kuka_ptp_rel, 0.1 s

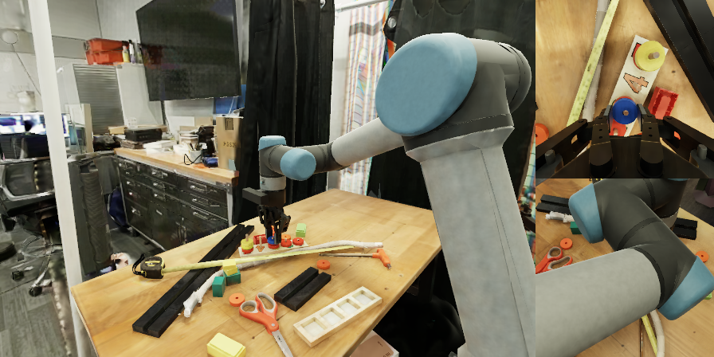R joints -196 -68 92 -115 -90 -100, 630 -44 50, 1 0 -100, 99 -11 1, 33. Camera 80 514 437, 69 -68 -25, -70 -71 -2

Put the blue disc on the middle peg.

PTP_REL {A1 0.00, A2 0.03, A3 0.05, A4 -0.08, A5 0.00, A6 0.00}
GRIP(0.0)
